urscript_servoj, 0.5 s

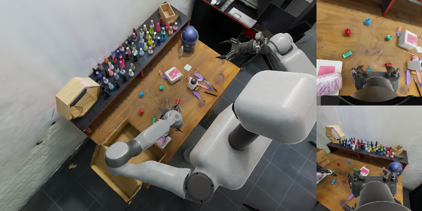R joints 42 -54 -65 123 55 -33 -51, 298 -456 356, 75 30 -59, 37 -93 1, 89. L joints 164 67 -90 -113 -144 -18 -52, 322 -69 71, 28 -30 -91, 1 -95 31, 89. Camera 172 245 1330, 18 -22 -96, -77 -63 0
servoj([0.7255, -0.9480, -1.1384, 2.1536, 0.9615, -0.5723, -0.8854]) # right
rq_move(0) # right
servoj([2.8601, 1.1735, -1.5776, -1.9789, -2.5093, -0.3199, -0.9010]) # left
rq_move(0) # left

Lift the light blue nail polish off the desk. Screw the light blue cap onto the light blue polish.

servoj([2.8416, 1.4805, -1.5641, -1.8645, -2.7371, -0.4996, -1.2170]) # left
